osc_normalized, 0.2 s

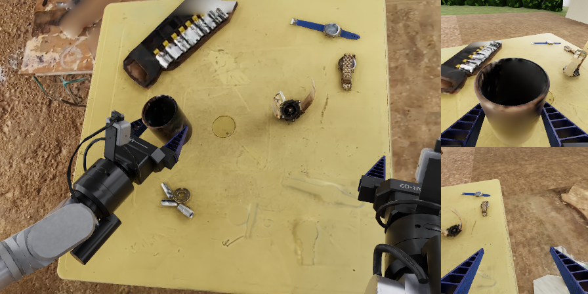R 440 -203 166, 80 16 -57, 18 -98 -2, 103. L 393 258 73, 93 -13 -33, -11 -99 8, 75. Camera 209 -135 857, 20 32 -93, 40 -89 -22

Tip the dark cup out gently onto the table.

[0.000, 0.000, 0.000, 0.000, 0.000, 0.000, -1.00, 0.005, -0.002, -0.033, 0.024, -0.036, -0.021, -0.12]
